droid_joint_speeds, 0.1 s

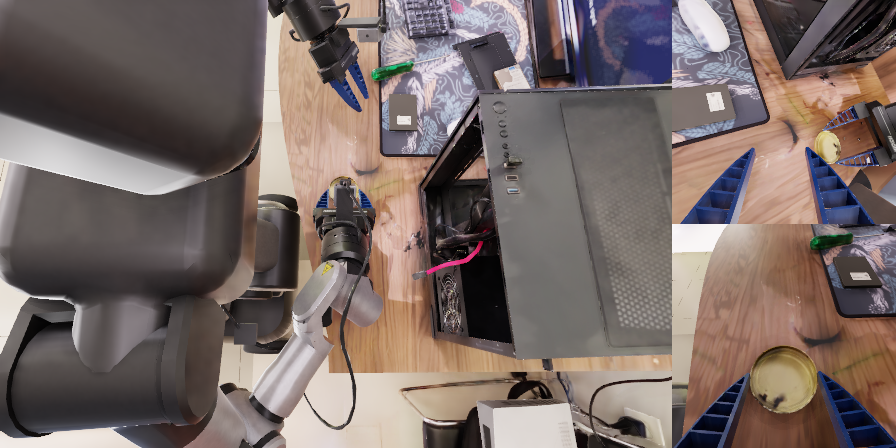R joints -11 -32 45 -115 121 -50 41, 198 83 34, 2 81 -58, 100 -2 0, 68. L joints 36 34 32 -137 -93 -72 -72, 232 259 140, 50 -55 -67, -33 -83 44, 50. Camera 176 -172 812, 0 23 -97, 100 -2 0

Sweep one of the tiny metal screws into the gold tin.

[0.94, -0.51, -0.11, -0.58, 0.27, 0.50, -0.02, 0.44, -0.42, -0.04, -0.88, 0.04, -0.33, -0.07, -0.87, 0.52]
